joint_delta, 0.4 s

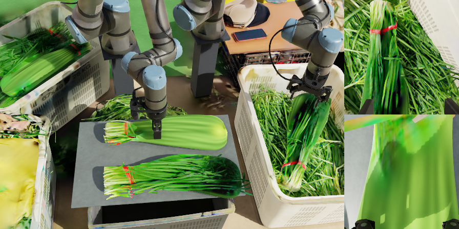R joints -66 -116 -132 -21 91 125, 454 -151 338, 0 0 -100, -98 20 0, 65. L joints -57 -112 -109 -48 92 -287, 539 401 455, 0 0 -100, -65 -76 0, 88. Camera 1280 -354 1481, -61 19 -77, 27 96 3

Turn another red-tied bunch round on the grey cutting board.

R500492500508500500460
